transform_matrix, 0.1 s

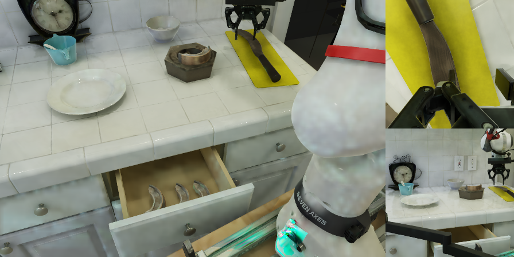R 565 -248 271, -1 -8 -100, 66 74 -7, 54. Camera -130 374 714, 62 -38 -69, -51 -86 1
matrix: -0.748 0.664 -0.013 0.565 0.663 0.745 -0.077 -0.248 -0.041 -0.066 -0.997 0.271; gripper: 0.054

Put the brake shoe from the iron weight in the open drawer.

matrix: -0.587 0.775 0.235 0.529 0.782 0.618 -0.083 -0.168 -0.209 0.135 -0.969 0.310; gripper: 0.055
